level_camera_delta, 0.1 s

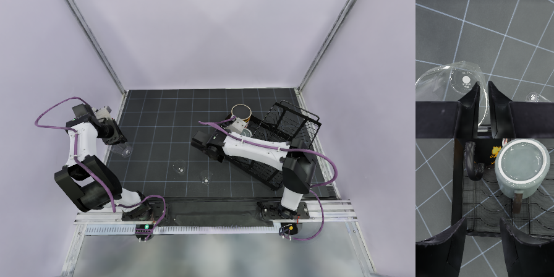R 68 698 399, 38 54 76, 80 23 -56, 41. L -403 704 404, 10 87 48, 91 -27 30, 8. Camera 856, -2 87 50, 100 2 0

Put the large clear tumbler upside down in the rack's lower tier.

R476474495508492518501 L542478500491498479492
